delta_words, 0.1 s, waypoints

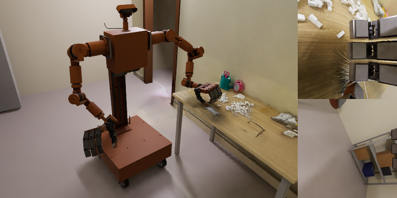R -257 970 1148, 46 80 -39, 70 -6 71, 114, tips -129 -30 147, -226 -162 111, -205 -196 107, -176 -221 95. L 503 949 1671, 17 98 -11, 94 -20 -29, 4, tips -136 71 117, -104 75 109, -79 99 109, -56 123 98. Base. Camera 987, 0 47 88, 100 0 0

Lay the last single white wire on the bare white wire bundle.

R right 0 tipaway 0t500500500i501500500m501501501r500500500 L down 6 near 1 tipnear 1 close 1t501499501i501499499m501499499r501499500 B500500500
